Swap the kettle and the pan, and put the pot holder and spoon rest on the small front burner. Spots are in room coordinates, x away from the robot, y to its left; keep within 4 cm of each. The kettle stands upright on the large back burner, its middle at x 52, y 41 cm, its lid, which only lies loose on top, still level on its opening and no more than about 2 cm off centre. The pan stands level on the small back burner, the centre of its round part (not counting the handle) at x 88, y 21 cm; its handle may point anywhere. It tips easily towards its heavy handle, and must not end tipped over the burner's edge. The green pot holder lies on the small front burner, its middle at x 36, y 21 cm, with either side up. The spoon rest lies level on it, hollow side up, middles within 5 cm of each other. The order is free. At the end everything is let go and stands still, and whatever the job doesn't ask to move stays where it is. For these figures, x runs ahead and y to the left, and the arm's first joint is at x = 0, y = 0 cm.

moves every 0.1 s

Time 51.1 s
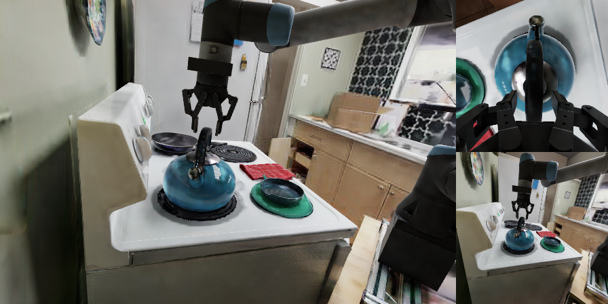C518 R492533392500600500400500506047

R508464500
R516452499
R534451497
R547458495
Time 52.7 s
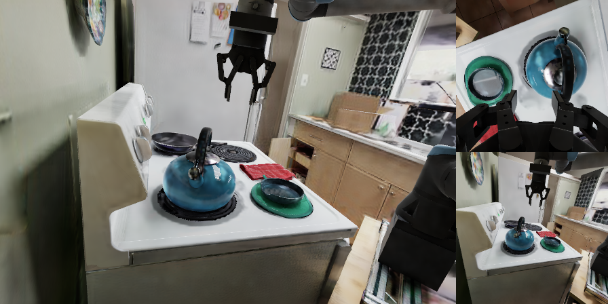C518 R510511390500600500400500506047

hold
hold
hold
hold
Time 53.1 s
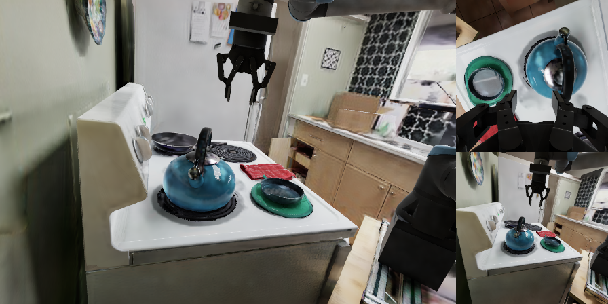C518 R510511390500600500400500506047

done
